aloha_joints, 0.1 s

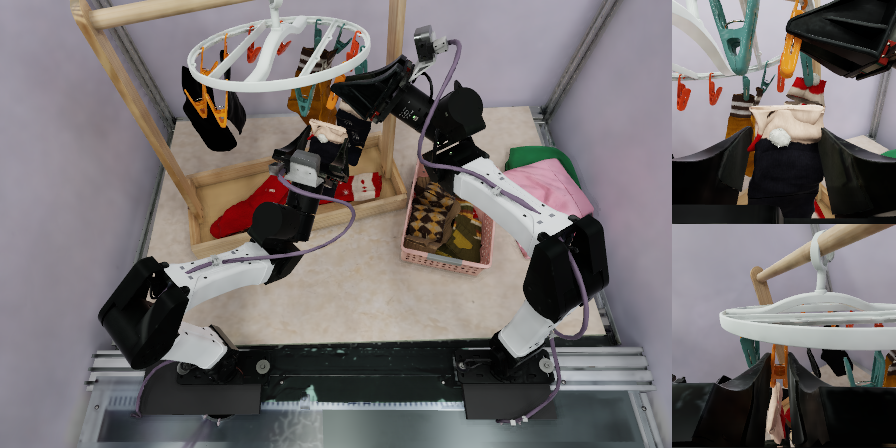R joints 29 96 81 45 -33 38, 380 28 467, 37 83 42, 91 -24 -33, 18. L joints -46 81 42 71 -22 16, 349 61 370, 83 -29 48, -31 -95 -3, 70. Camera -158 16 955, 48 4 -88, 0 -100 -4
[-0.800, 1.408, 0.727, 1.235, -0.390, 0.277, 0.81, 0.506, 1.673, 1.422, 0.785, -0.583, 0.666, 0.20]

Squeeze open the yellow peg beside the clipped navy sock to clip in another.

[-0.820, 1.440, 0.795, 1.198, -0.435, 0.274, 0.69, 0.509, 1.674, 1.416, 0.792, -0.592, 0.660, 0.00]
